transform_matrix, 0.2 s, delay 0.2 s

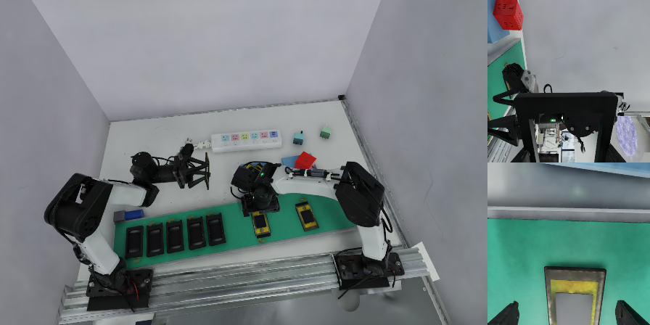R 201 -56 65, 3 9 -100, 13 -99 -8, 77. L 289 111 215, 1 -100 2, 4 2 100, 56. Camera -180 -6 967, 55 -1 -84, -6 -100 -3
right matrix: 0.990 0.133 0.034 0.201 0.130 -0.987 0.090 -0.056 0.045 -0.084 -0.995 0.065; gripper: 0.077
left matrix: 0.999 0.040 0.010 0.289 0.009 0.019 -1.000 0.111 -0.040 0.999 0.018 0.215; gripper: 0.056

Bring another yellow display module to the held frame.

right matrix: 0.992 0.123 0.020 0.195 0.122 -0.992 0.043 -0.062 0.025 -0.040 -0.999 0.064
left gripper: 0.041
